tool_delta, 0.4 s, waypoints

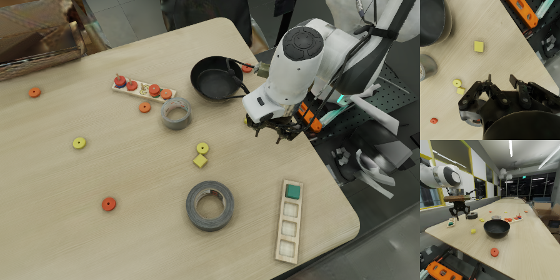R 157 708 375, 0 100 1, 93 1 -37, 53. Camera 795, 0 89 46, 100 0 0

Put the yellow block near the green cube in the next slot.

R580434519499500507499
